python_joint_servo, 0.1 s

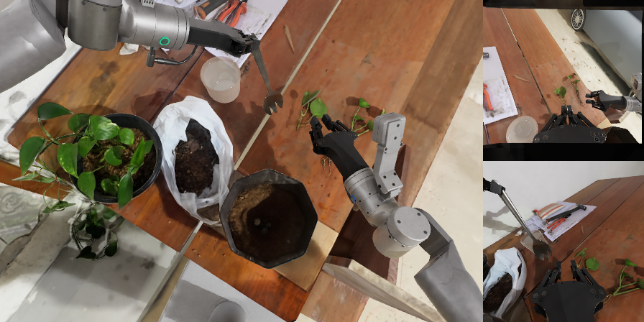R joints 55 45 -85 -99 78 -1 -10, 522 5 160, 66 70 -27, 66 -72 -22, 19. L joints -90 66 85 -97 -111 42 0, 546 167 291, 55 -61 -56, -52 -78 35, 3. Camera 218 43 751, 26 12 -96, 41 -91 0
right.servo_j([0.968, 0.784, -1.481, -1.731, 1.363, -0.016, -0.168])
right.gripper.move(0.019)
left.servo_j([-1.564, 1.151, 1.492, -1.684, -1.942, 0.726, -0.005])
left.gripper.move(0.003)

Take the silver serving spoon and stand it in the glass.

right.servo_j([0.932, 0.785, -1.399, -1.775, 1.582, 0.088, -0.334])
right.gripper.move(0.020)
left.servo_j([-1.594, 1.187, 1.483, -1.594, -1.855, 0.786, -0.148])
left.gripper.move(0.000)
